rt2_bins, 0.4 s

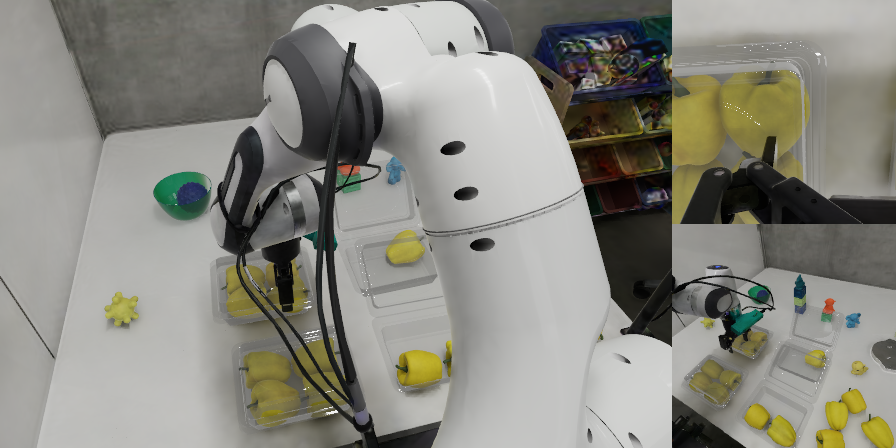R 542 146 97, -10 1 -100, -99 9 10, 87. Camera -112 214 860, 73 -19 -66, -26 -97 0

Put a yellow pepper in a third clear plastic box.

0 113 83 134 124 127 68 0
